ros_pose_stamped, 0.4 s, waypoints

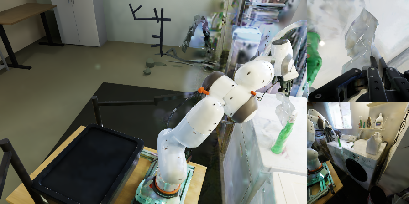R 634 -458 268, 22 -39 -89, 86 -36 37, 8. Camera -572 -165 948, 74 32 -59, 39 -92 0
pose: {position: {x: 0.6337, y: -0.4575, z: 0.2682}, orientation: {x: 0.824, y: 0.518, z: -0.011, w: 0.229}}
gripper: {position: 0.0085}

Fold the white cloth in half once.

pose: {position: {x: 0.6668, y: -0.4759, z: 0.2492}, orientation: {x: 0.823, y: 0.519, z: -0.012, w: 0.231}}
gripper: {position: 0.0001}
